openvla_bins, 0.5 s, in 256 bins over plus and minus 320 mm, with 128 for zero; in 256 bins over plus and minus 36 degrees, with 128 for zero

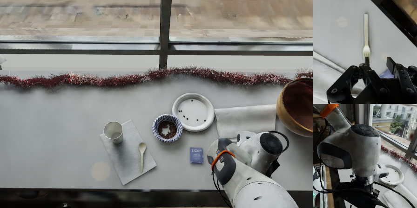R 323 262 926, -3 43 90, -78 56 -29, 45. Camera 1039, 0 -46 -89

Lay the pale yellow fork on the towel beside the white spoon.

130 131 131 128 128 127 128
